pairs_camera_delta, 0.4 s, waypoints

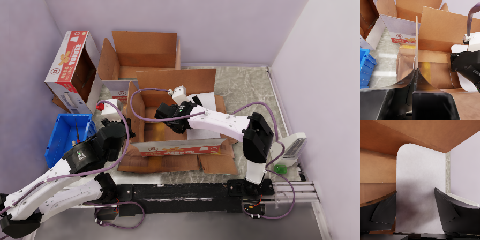R 69 -31 912, 32 -44 84, 82 -31 -47, 83. L -193 -1 768, 3 -68 73, 98 -12 -15, 2. Camera 943, 4 -50 -86

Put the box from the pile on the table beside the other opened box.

R: position x=+42 y=-41 z=-77 rotation rx=+1.5 ry=-6.5 rz=+3.4 grip=-41 | L: position x=+0 y=+0 z=+0 rotation rx=+0.1 ry=+0.3 rz=-0.2 grip=-2
